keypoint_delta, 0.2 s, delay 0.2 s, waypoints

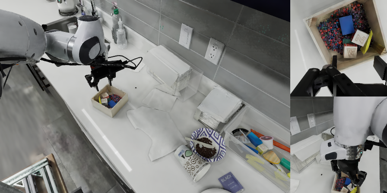R -200 661 620, -1 100 -2, -83 -2 -55, 65. Camera 769, 0 76 64, 100 0 0

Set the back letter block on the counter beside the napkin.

R495531501482498491522501518
